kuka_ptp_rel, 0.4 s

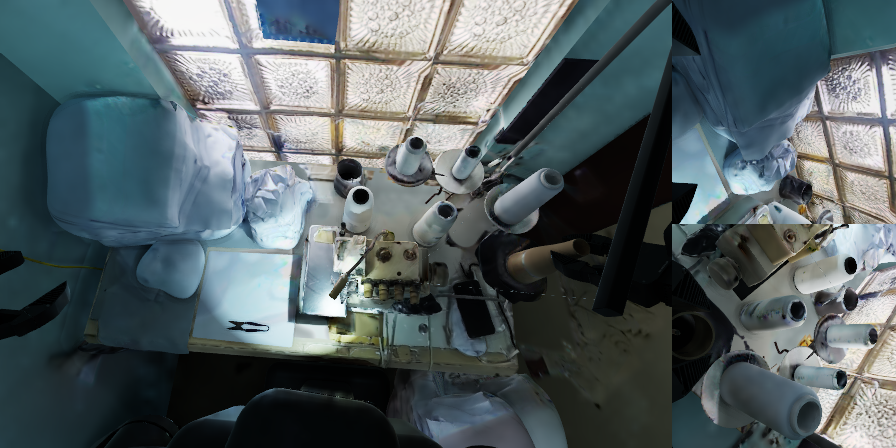R joints 51 -71 -81 -124 -45 60 68, 373 -417 284, 45 49 -74, 74 -68 0, 34. L joints 53 51 114 -138 80 82 -43, 265 433 349, 73 -34 -59, -41 -91 2, 94. Camera 194 -18 865, 32 2 -95, 8 -100 0

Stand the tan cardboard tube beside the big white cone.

R: PTP_REL {A1 -1.31, A2 -4.55, A3 -6.04, A4 2.41, A5 1.61, A6 5.81, A7 6.32}
R: GRIP(0.0)
